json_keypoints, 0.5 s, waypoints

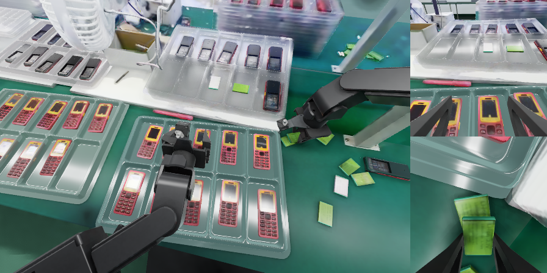R 516 -280 17, 1 1 -100, 99 16 1, 35. L 475 60 110, 95 -16 -26, -16 -99 -1, 69. Base. Camera 217 26 529, 50 0 -86, 0 -100 0
{"right": {"points": [514.7, -281.5, 137.3, 488.3, -284.9, 17.1, 542.8, -275.8, 17.5]}, "left": {"points": [360.5, 78.7, 140.9, 467.6, 16.0, 109.4, 482.1, 104.1, 109.9]}, "base": [0.0, 0.0, 0.000]}

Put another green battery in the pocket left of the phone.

{"right": {"points": [521.0, -279.1, 190.5, 509.8, -282.4, 70.7, 529.6, -280.1, 70.4]}, "left": {"points": [360.6, 78.5, 140.9, 467.7, 15.4, 109.4, 482.3, 104.4, 109.9]}, "base": [-0.1, 0.0, 0.001]}
